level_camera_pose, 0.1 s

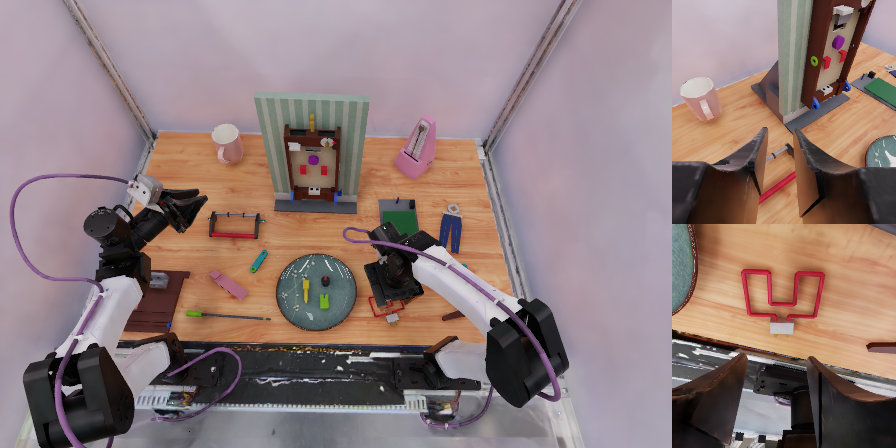R 157 836 272, -5 100 8, 96 2 29, 55. L -295 661 456, 61 -4 79, 79 0 -61, 24. Camera 917, 2 86 50, 100 -2 0
R539709318495600508596502529055 L426665364561496579579500439024

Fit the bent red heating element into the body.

R541712314501600500595499530056
